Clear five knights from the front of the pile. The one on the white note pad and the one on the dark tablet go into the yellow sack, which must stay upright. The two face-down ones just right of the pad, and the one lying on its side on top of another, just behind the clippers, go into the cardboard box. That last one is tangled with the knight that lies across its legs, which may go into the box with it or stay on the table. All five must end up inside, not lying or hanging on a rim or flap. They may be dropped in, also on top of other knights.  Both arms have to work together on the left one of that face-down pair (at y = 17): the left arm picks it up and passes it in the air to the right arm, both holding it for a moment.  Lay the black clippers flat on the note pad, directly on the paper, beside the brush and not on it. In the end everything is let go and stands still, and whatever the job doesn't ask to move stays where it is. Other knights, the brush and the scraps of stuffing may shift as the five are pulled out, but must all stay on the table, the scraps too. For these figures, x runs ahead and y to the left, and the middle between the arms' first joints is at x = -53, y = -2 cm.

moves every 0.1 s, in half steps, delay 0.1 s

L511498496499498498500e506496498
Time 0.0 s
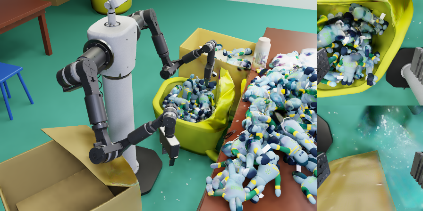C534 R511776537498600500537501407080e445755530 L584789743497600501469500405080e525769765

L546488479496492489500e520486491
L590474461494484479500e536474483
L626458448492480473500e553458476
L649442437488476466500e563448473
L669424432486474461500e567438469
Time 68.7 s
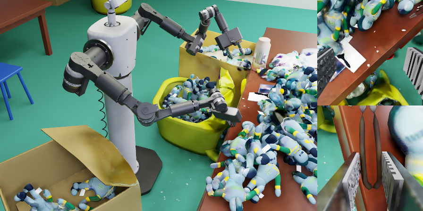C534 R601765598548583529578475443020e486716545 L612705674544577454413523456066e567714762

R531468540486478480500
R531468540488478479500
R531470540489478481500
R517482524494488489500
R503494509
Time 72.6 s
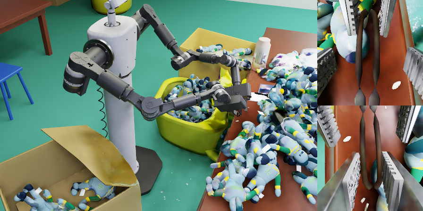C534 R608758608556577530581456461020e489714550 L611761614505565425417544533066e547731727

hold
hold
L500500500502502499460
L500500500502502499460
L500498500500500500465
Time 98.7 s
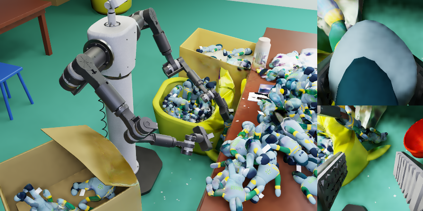C534 R577820627549559564536553423046e471743546 L625848712548587512493518402045e534764766

L485510476
L485510476498504501490
L486510473497506499490
L487508475499506498490
L484508474499504498490
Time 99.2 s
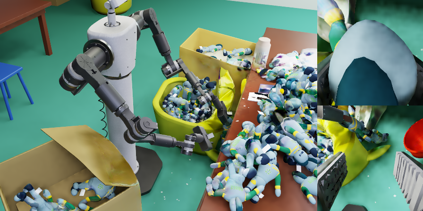C534 R577820627549559564536553423046e471743546 L621850706549587509489517402045e533765764

L486508473499504498490
L487510475500506500490
L487508475500506500490
L487508475499504498490
L484508474497504499490
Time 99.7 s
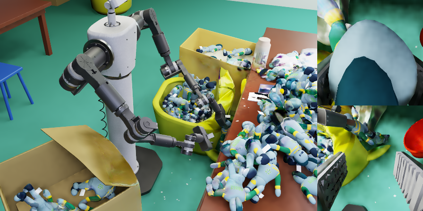C534 R577820627549559564536553423046e471743546 L618852700551586506485516402045e531766761

L485508476497506499490
L487508475
L485510476500504500490
L486508473499506498490
L487508475
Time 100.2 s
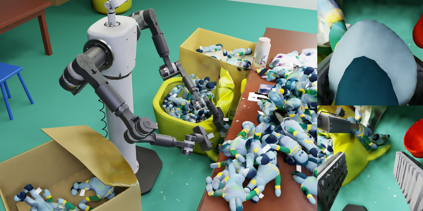C534 R577820627549559564536553423046e471743546 L615854693552585503480515403045e529766758

L485508478499504498490
L487508477499506498490
L489508481
L489506483500504500490
L490504484
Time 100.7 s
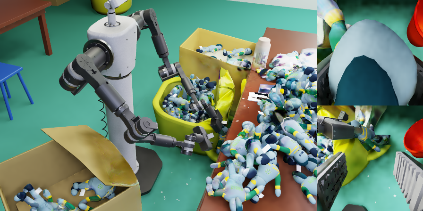C534 R577820627549559564536553423046e471743546 L612856688553585501477515404045e528767756

L493504486497502499490
L493504486
L493504488500502500490
L493502488e489504487
L494502489500502500490e488506490
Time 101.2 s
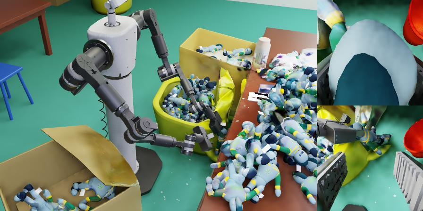C534 R577820627549559564536553423046e471743546 L610857685554584500476515404045e527767754

L494504489
L495504493
L495502493499502498490
L497502492
L495502493
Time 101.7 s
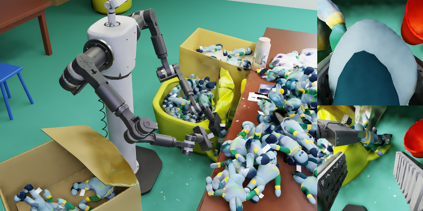C534 R577820627549559564536553423046e471743546 L609858683554584498474515405045e525768752

L497500492
L495502493
L496502495498502501490
L498500494
L499500496
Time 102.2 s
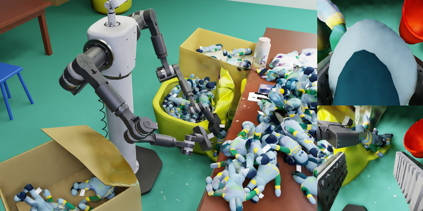C534 R577820627549559564536553423046e471743546 L608859682554584497473515405045e525768751

L498502494
L498502494
L498500494
L498500494500502500490
L498500494
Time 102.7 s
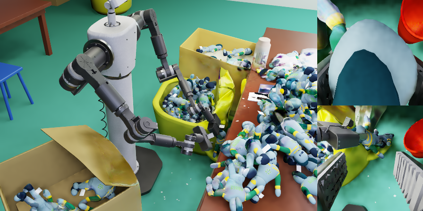C534 R577820627549559564536553423046e471743546 L608859681554584497473514405045e525768751

L499502496
L499500496
hold
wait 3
L490506495506512498490
L480512492510522498490
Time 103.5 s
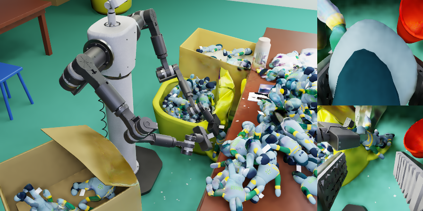C534 R577820627549559564536553423046e471743546 L607859679554584496469516406045e524768751

L476514494513522500490
L476514494513522500490
L476514492512524498490
L476514492512524498490e478514499
L476514494513522500490e475514494
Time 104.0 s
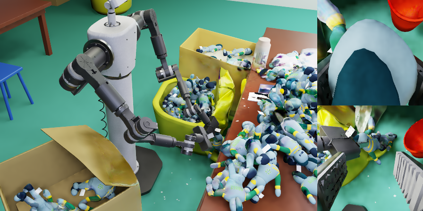C534 R577820627549559564536553423046e471743546 L601863678555584494449528419045e523769752

L473516491511520500490
L485508493506512500490
L488508496506512500490
L483510494509516501490
L485508495508514499490e479510495
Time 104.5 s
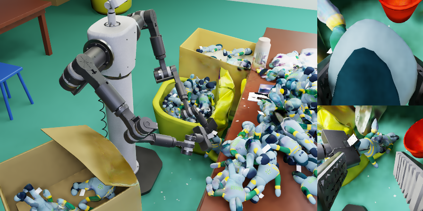C534 R577820627549559564536553423046e471743546 L596865675553584492437533429045e520771751

L488506496506514500490e477512496
L481512494507512502490
L485508495506512500490
L488506496504510501490
L490506497504510499490
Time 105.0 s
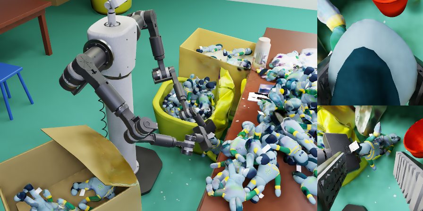C534 R577820627549559564536553423046e471743546 L593867674553585492430538439045e517772751

L492506496506510498490e486506497
L491506499506508500490e483506494
L488504496503506501490
L492504496503506501490
L495504498504506501490
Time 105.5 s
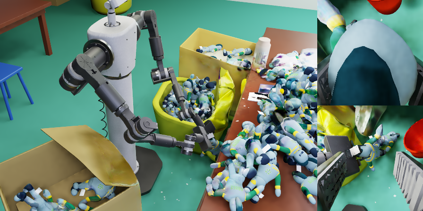C534 R577820627549559564536553423046e471743546 L591868674552585491426540447045e516773750

L495502498
L496502499502504499490
L496502499
L496502499502504499490
L495502498502506499490e488504496
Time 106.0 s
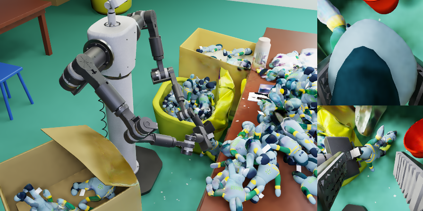C534 R577820627549559564536553423046e471743546 L590869673552585491424541450045e515773750

L496504499e488504496
L494506500503502501490
L495502498504504501490
L496500495502506499490
L497502497
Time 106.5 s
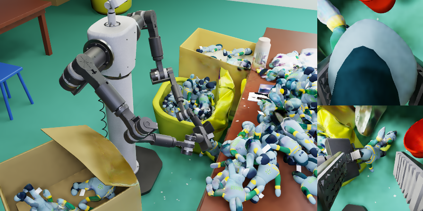C534 R577820627549559564536553423046e471743546 L589869673552585490422543455045e514774750

L498502501502504499490
L496502499
L497502499503504501490
hold
Le490504497
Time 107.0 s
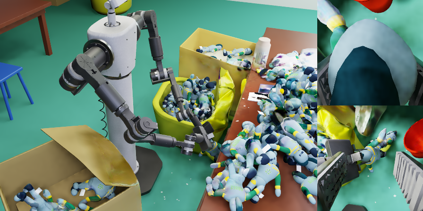C534 R577820627549559564536553423046e471743546 L588870672551585490420543457045e514774750

Le490504497
hold
hold
hold
hold
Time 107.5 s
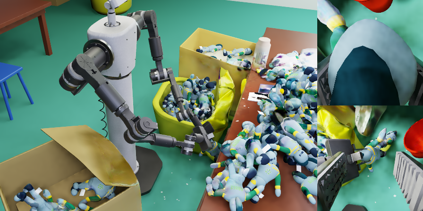C534 R577820627549559564536553423046e471743546 L588870673551585490420543458045e513774750

hold
hold
hold
L503470501497498499490
L504440501494498500490
L504430501492500503490
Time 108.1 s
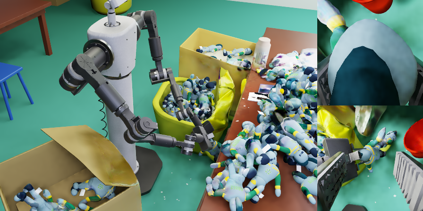C534 R577820627549559564536553423046e471743546 L588864672551585488420542456045e513775752

L508430505492500503490
L510428503492498501490
L510430505494498500490
L514454510
L520478514496498499490
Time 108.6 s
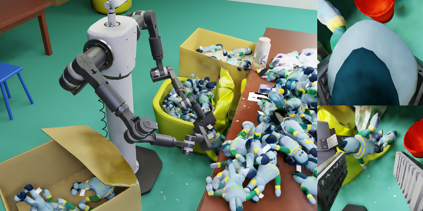C534 R577820627549559564536553423046e471743546 L590846672550585483420538453045e515775760

L521488518
L521488518
L521490516498498501490
L521494516
L522498520
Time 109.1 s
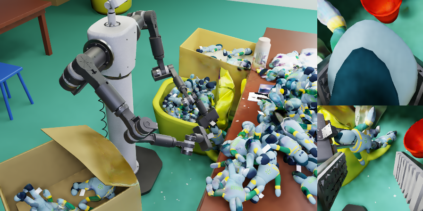C534 R577820627549559564536553423046e471743546 L595845677550585483421537451045e517775764

L524498519497498499490
L524498519
L522500520
L516500513
L516500513500498500490
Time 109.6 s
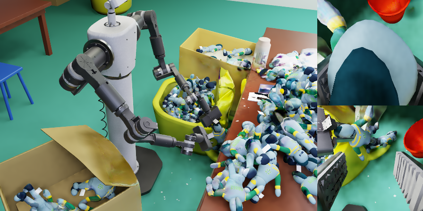C534 R577820627549559564536553423046e471743546 L601845681550585483421536450045e519774767

L519500517
L524498519499498498490
L525500521
L523500522498498501490
L516500513
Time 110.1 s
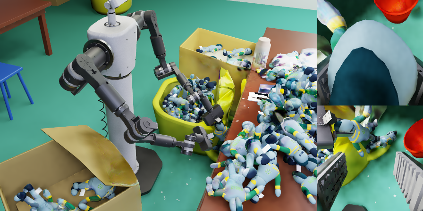C534 R577820627549559564536553423046e471743546 L606844686551584482422536448045e521773769

L516500513
L519500517500498500490
L524498519
L523498517499498498490
L525498521
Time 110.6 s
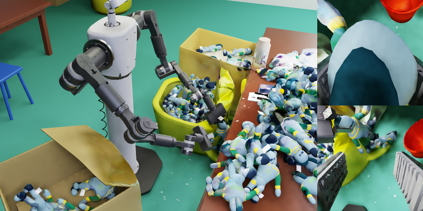C534 R577820627549559564536553423046e471743546 L610844689551584482423535447045e523772771

L514500514
L516500513498498501490
L519500517
L525498521
L524500519499498498490
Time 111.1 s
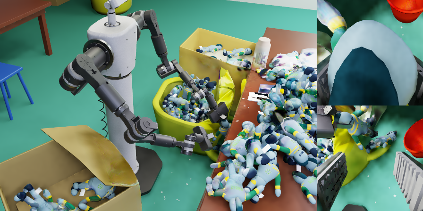C534 R577820627549559564536553423046e471743546 L615844693551584482424535446045e525771773

L525500521
L513500512
L515498512500498500490
L518498515
L519500518498498501490
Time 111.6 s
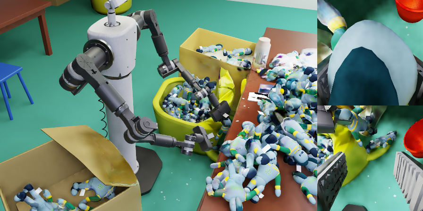C534 R577820627549559564536553423046e471743546 L620844697552584482425535444045e527770775

L519500517
L519498517
L516498513
L512500510499498498490
L512500509
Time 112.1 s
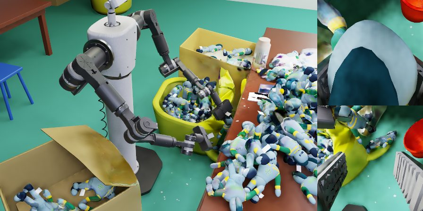C534 R577820627549559564536553423046e471743546 L624844700552583482425534443045e529768776

L510500509
L510500509
L512498509
L510498509
L509500507500498500490
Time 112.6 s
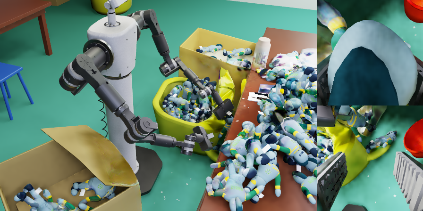C534 R577820627549559564536553423046e471743546 L626844702552583482426534443045e529768777

L506500506
L506498504
L506500506
L506500504
L506500504
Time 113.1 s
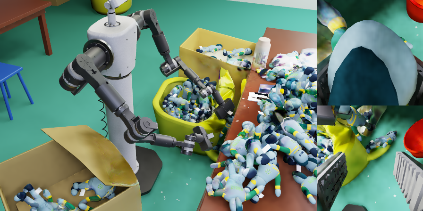C534 R577820627549559564536553423046e471743546 L628845704552583482426534442045e530767777

L506498504
L504500505
L503500503
L503500503498498501490
L506500504
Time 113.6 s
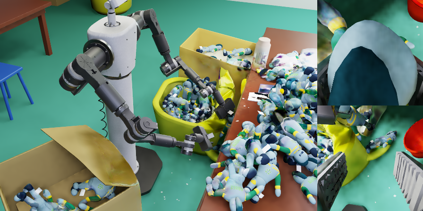C534 R577820627549559564536553423046e471743546 L628844704552583482426534442045e531767777

L506500504
L505498502
L503498503
L504500505
L504500505
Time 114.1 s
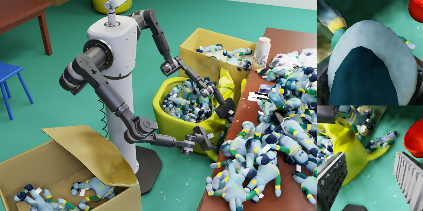C534 R577820627549559564536553423046e471743546 L629844705552583482426533441045e531767777

hold
hold
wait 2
L504512501502500499490
L510522503504500499490
L510526503506498498490
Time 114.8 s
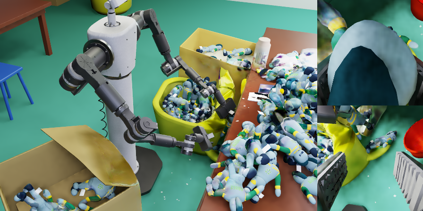C534 R577820627549559564536553423046e471743546 L631847707553583483427535442045e531766776

L509524501
L506526500503498501490
L507526502504498501490
L506524500
L504526501504500499490
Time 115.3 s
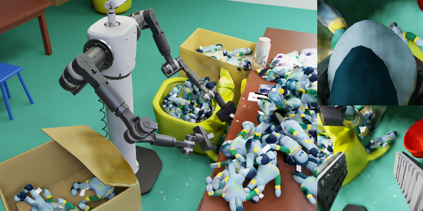C534 R577820627549559564536553423046e471743546 L633854707553584487427537442045e532765771

L501526502
L494526502
L491526503503498501490
L491526503
L490524502
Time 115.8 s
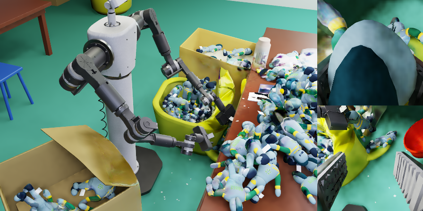C534 R577820627549559564536553423046e471743546 L632860708554584489428539443045e532766768

L489524504
L487524505
L485524505
L492514503
L492514501
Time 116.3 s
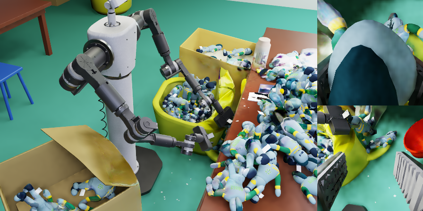C534 R577820627549559564536553423046e471743546 L630866709554584490428539443045e530767766

L490516502
L491518503
L491516503
L491516503
L492514501
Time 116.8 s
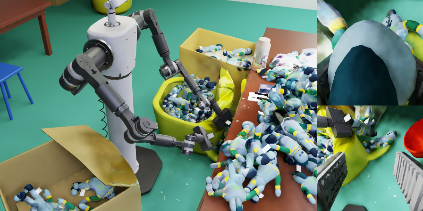C534 R577820627549559564536553423046e471743546 L628869710554583489428539443045e529767765

L494510500
L494510502
L494510502
L494510502
L494508502
